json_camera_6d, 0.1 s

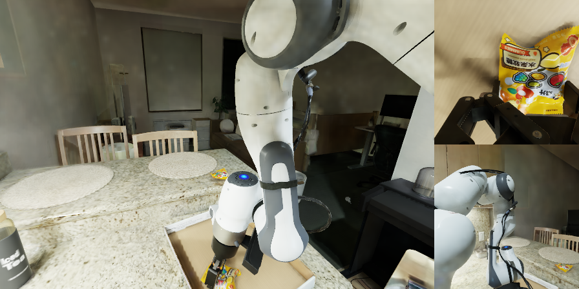R -1 393 575, -18 91 36, -40 27 -88, 81. Camera 555, 2 -95 -30
{"arm": {"position": [-0.001, 0.393, 0.575], "rotation": [0.897, 0.306, -0.319, -0.402, 0.268, -0.875], "gripper": 0.081}}

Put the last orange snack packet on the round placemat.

{"arm": {"position": [-0.001, 0.387, 0.574], "rotation": [0.897, 0.305, -0.319, -0.402, 0.268, -0.875], "gripper": 0.080}}
